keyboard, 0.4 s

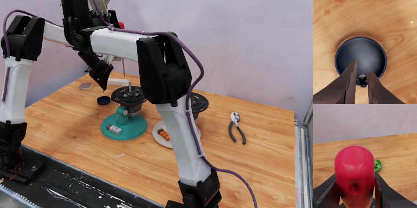R -118 212 797, 57 1 82, 82 0 -57, 28. L -235 504 978, 42 85 30, 61 -2 -79, 10. Camera 585, 0 52 85, 100 -1 0

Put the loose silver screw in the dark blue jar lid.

R> a1 x28 L> f1 x6
